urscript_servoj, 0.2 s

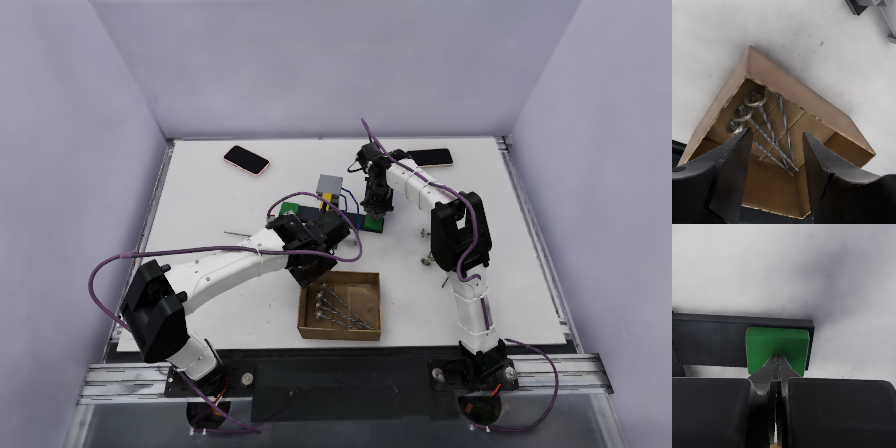R joints 26 131 111 -57 8 35, 425 -105 42, 26 -3 -97, -17 -99 -2, 0. L joints -53 91 74 -62 -18 -89, 213 56 124, 37 4 -93, 57 -80 19, 44. Camera -158 15 926, 53 -1 -85, -2 -100 0
servoj([0.4469, 2.2795, 1.9312, -1.0032, 0.1443, 0.6042]) # right
rq_move(255) # right
servoj([-0.9307, 1.5886, 1.2961, -1.0755, -0.3124, -1.5464]) # left
rq_move(136) # left

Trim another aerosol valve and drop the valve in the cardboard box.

servoj([0.4472, 2.2975, 1.9190, -0.9835, 0.1457, 0.6053]) # right
servoj([-0.8408, 1.5726, 1.3161, -1.0855, -0.2277, -1.1550]) # left
rq_move(133) # left
